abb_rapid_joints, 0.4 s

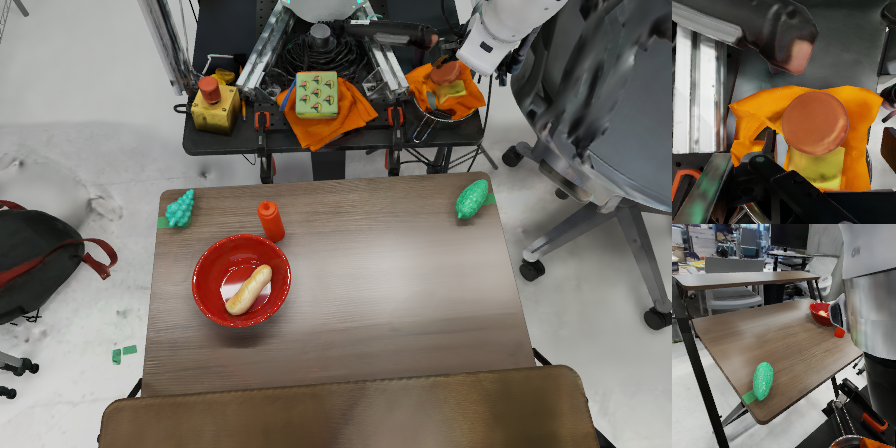R joints 31 10 13 -149 14 133 18, 199 258 97, -44 -12 -89, -25 97 0, 77. Camera 915 12 816, -45 1 -89, 1 100 1
MoveAbsJ [31.2,9.6,13.0,-148.8,14.5,133.3,17.6], vmax, fine, tool0;
g_MoveTo 76.8;

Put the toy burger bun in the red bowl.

MoveAbsJ [31.8,16.0,13.0,-150.0,14.9,140.8,17.0], vmax, fine, tool0;
g_MoveTo 77.1;
